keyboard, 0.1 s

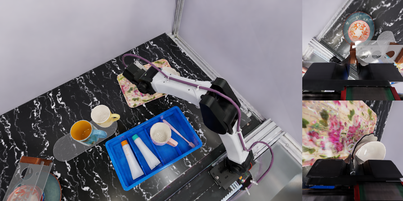R 29 691 401, 14 78 61, 68 -53 51, 10. L -402 534 -123, -34 94 2, 10 1 99, 19. Camera 757, 0 91 42, 100 0 0

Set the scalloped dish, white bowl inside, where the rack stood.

R> r3 x10 L> x19
